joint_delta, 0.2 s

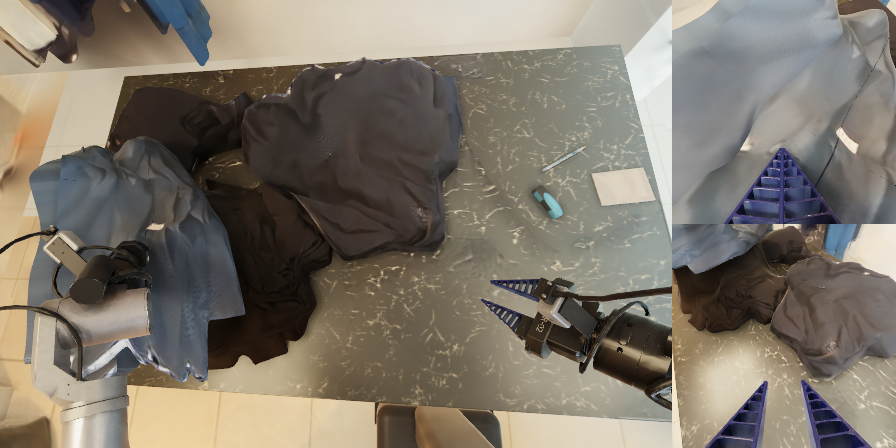R joints 22 -149 -40 -137 -144 -6 -109, 363 19 276, 42 75 -52, 87 -49 0, 35. L joints 70 111 71 -71 82 53 45, 416 727 275, 47 56 -68, 77 -64 0, 0. Camera 296 205 896, 29 13 -95, 4 -99 -13

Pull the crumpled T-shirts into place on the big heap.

R500500500500500500500501 L507494494482492490482500
